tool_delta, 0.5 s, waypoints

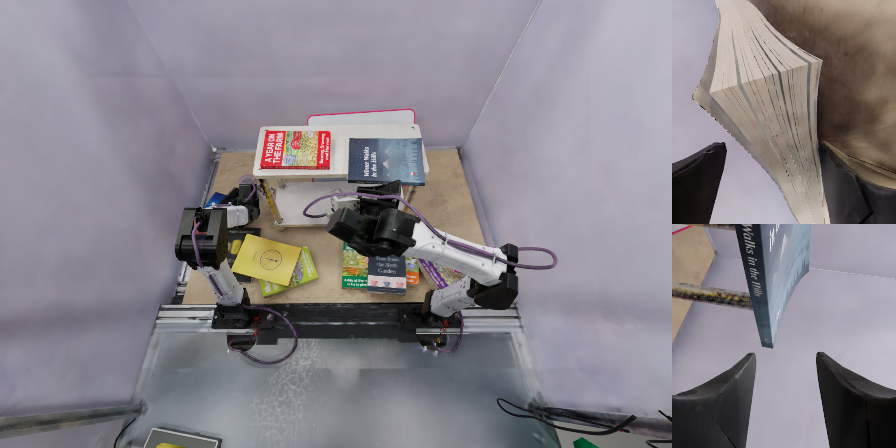R 141 564 413, 23 20 95, 0 -98 20, 45. L -430 890 550, -65 58 49, 50 81 -31, 71. Camera 952, -1 87 49, 100 1 0

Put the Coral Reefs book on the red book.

R502496500501500500499 L505475492509500497483
